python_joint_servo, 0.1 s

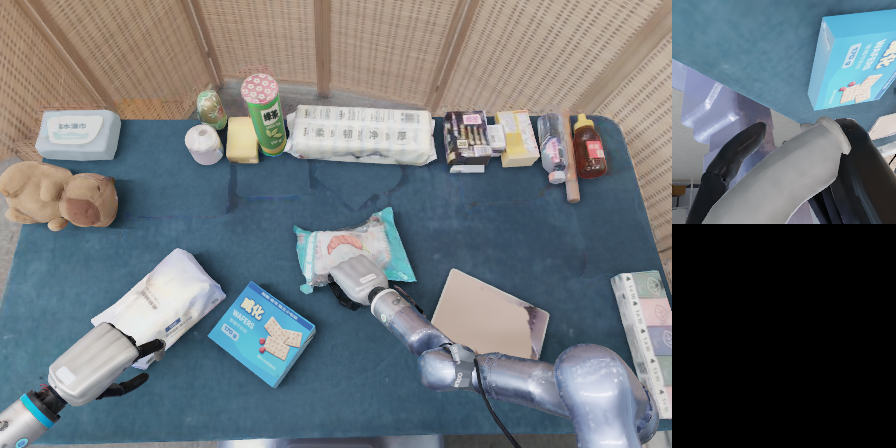R joints 63 -98 12 -76 -35 31 -25, 400 -14 6, -41 39 -82, 75 65 -7, 0, tips -18 102 99, -44 114 128, -43 84 83, -61 79 76, -72 80 61. L joints -19 -57 8 -88 115 75 -14, 254 293 150, -17 -55 -82, 82 -54 19, 25, tips 14 97 115, 34 124 140, 29 76 82, 46 82 73, 59 83 56. Camera 236 -5 874, 36 0 -93, 2 -100 1
right.servo_j([1.102, -1.712, 0.206, -1.325, -0.616, 0.533, -0.440])
right.gripper.move(0.000)
right.move_thumb(-0.018, 0.102, 0.099)
right.move_index(-0.044, 0.114, 0.128)
right.move_middle(-0.043, 0.084, 0.083)
right.move_ring(-0.061, 0.079, 0.076)
right.move_little(-0.072, 0.080, 0.061)
left.servo_j([-0.340, -0.990, 0.141, -1.531, 2.009, 1.301, -0.238])
left.gripper.move(0.025)
left.move_thumb(0.014, 0.097, 0.115)
left.move_index(0.034, 0.124, 0.140)
left.move_middle(0.029, 0.076, 0.082)
left.move_ring(0.046, 0.082, 0.073)
left.move_little(0.059, 0.083, 0.056)

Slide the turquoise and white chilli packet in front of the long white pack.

right.servo_j([1.232, -1.784, 0.192, -1.288, -0.325, 0.682, -0.511])
left.servo_j([-0.397, -1.011, 0.162, -1.512, 2.057, 1.265, -0.256])
left.gripper.move(0.010)
left.move_thumb(0.012, 0.099, 0.110)
left.move_index(0.034, 0.118, 0.138)
